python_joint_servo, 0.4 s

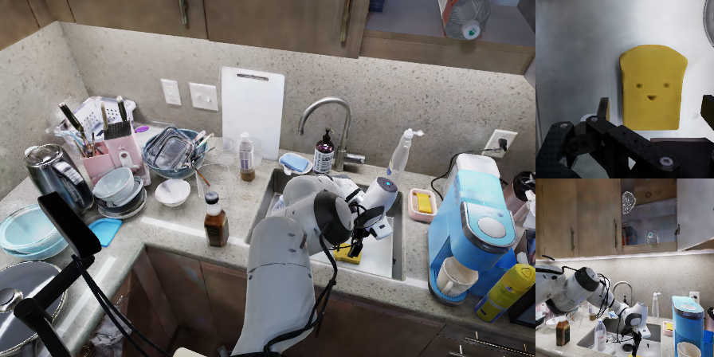R joints 20 81 -39 -70 66 126 49, 684 -65 -92, -2 14 -99, 100 8 -1, 87. Camera -107 -10 977, 67 23 -70, 33 -95 0
arm.servo_j([0.358, 1.407, -0.680, -1.229, 1.150, 2.200, 0.848])
arm.gripper.move(0.087)

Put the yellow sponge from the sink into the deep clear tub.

arm.servo_j([0.357, 1.401, -0.677, -1.233, 1.150, 2.213, 0.862])
